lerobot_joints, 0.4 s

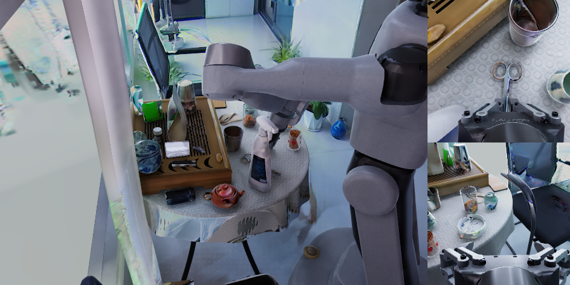R joints -108 80 72 135 13 -33 -46, 296 -322 150, 77 23 -59, 28 -96 -1, 101. L joints 150 63 -85 -114 -151 -13 -61, 368 65 18, 26 1 -97, 3 -100 -1, 10. Camera -102 963 867, 47 -64 -61, -81 -59 -1
{"right_j1.pos": -108.1, "right_j2.pos": 79.9, "right_j3.pos": 72.2, "right_j4.pos": 134.8, "right_j5.pos": 13.0, "right_j6.pos": -33.0, "right_j7.pos": -46.2, "right_grip.pos": 100, "left_j1.pos": 150.2, "left_j2.pos": 63.4, "left_j3.pos": -84.5, "left_j4.pos": -114.4, "left_j5.pos": -150.7, "left_j6.pos": -12.5, "left_j7.pos": -61.0, "left_grip.pos": 10}

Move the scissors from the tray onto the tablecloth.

{"right_j1.pos": -108.1, "right_j2.pos": 79.9, "right_j3.pos": 72.2, "right_j4.pos": 134.8, "right_j5.pos": 13.0, "right_j6.pos": -33.0, "right_j7.pos": -46.2, "right_grip.pos": 100, "left_j1.pos": 151.3, "left_j2.pos": 63.5, "left_j3.pos": -84.9, "left_j4.pos": -113.7, "left_j5.pos": -150.0, "left_j6.pos": -13.9, "left_j7.pos": -61.2, "left_grip.pos": 26}
